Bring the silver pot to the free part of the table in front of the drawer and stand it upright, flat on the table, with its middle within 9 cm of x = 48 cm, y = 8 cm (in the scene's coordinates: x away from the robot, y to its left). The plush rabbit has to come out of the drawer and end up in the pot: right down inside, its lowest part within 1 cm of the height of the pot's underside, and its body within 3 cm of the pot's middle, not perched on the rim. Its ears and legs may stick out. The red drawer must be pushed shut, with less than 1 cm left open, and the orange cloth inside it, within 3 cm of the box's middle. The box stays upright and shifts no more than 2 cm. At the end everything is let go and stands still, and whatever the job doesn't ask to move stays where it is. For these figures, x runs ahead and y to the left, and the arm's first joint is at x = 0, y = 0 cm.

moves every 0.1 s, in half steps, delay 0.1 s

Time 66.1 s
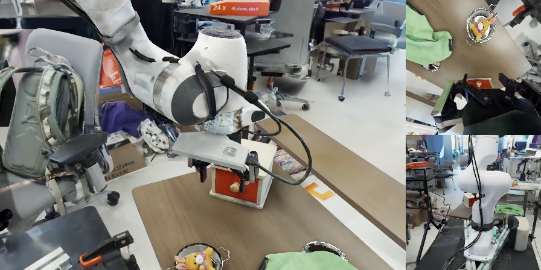C530 R510619393504599510408500539084e443479326

R503504503
R503504506
R503504506
R504502504
R504502504
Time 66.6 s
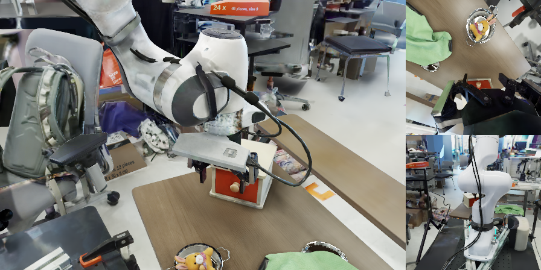C530 R509619393503599510408499539084e443479326

R504500504
R504500504
hold
hold
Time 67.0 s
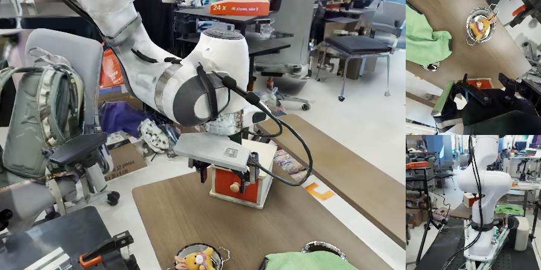C530 R510619394503599510408499539084e443479326

hold
hold
hold
hold
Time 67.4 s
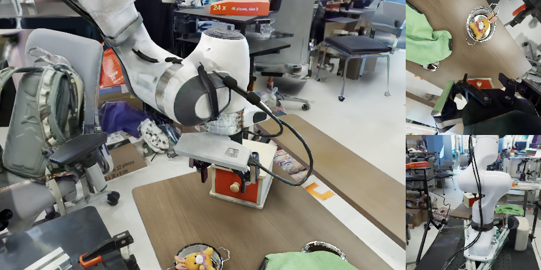C530 R510619394503599510408499539084e444480326

hold
hold
hold
hold
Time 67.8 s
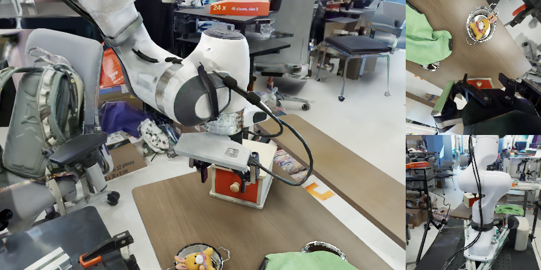C530 R510619394503599510408499539084e444480326

hold
hold
hold
hold
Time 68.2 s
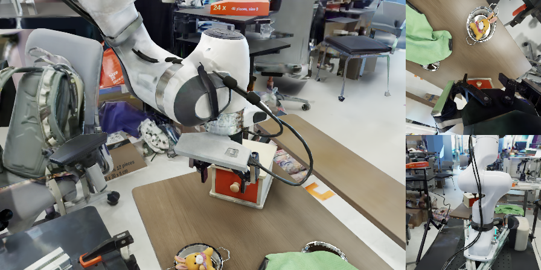C530 R510619394503599510408499539084e444480326

done
